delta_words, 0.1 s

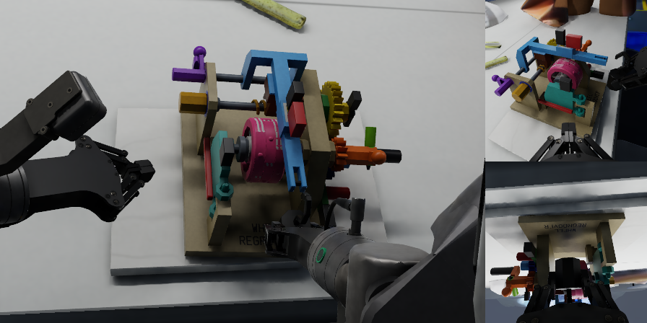R 176 616 352, -5 77 64, -100 0 -8, 32. L 11 582 387, 82 34 47, 49 0 -87, 0. Camera 750, 16 81 57, 98 -19 0

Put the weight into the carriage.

R left 2 up 2 away 1 tipaway 0 close 32 L right 0
